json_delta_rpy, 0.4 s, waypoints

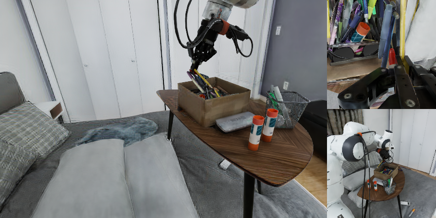R 655 142 190, 17 32 -93, -10 95 31, 8. Camera 34 463 335, 87 -25 -42, -31 -95 -6

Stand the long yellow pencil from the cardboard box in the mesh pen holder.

{"arm": {"position": {"x": -8.4, "y": 0.4, "z": -4.1}, "rotation": {"roll": -0.1, "pitch": -1.0, "yaw": 1.8}, "grip": 0.00}}
